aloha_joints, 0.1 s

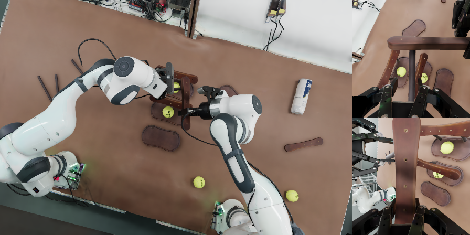R joints 30 3 -1 -107 47 112 -7, 451 -82 406, -23 66 -72, 23 -68 -69, 40. L joints -35 19 -6 -83 -11 119 37, 545 31 392, 9 -34 -94, -96 -29 1, 46. Camera 367 -64 1436, 6 1 -100, 28 -96 1
[-0.604, 0.330, -0.112, -1.453, -0.189, 2.084, 0.642, 0.53, 0.522, 0.044, -0.021, -1.864, 0.828, 1.956, -0.116, 0.47]

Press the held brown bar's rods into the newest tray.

[-0.602, 0.320, -0.112, -1.464, -0.191, 2.084, 0.646, 0.53, 0.521, 0.045, -0.020, -1.863, 0.827, 1.961, -0.115, 0.00]
